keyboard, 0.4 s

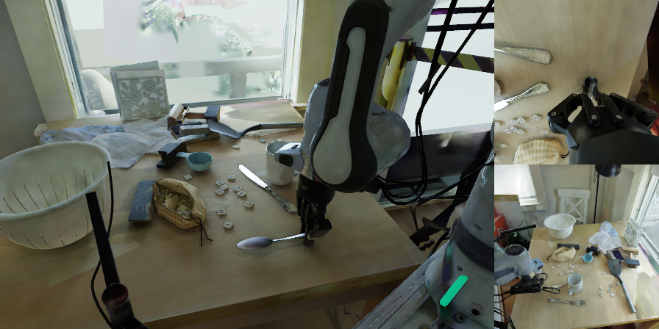R 131 540 548, -5 100 -3, 21 -2 -98, 20. Camera 558, 0 54 84, 100 0 0

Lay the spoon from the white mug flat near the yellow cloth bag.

> a1 w1 x20
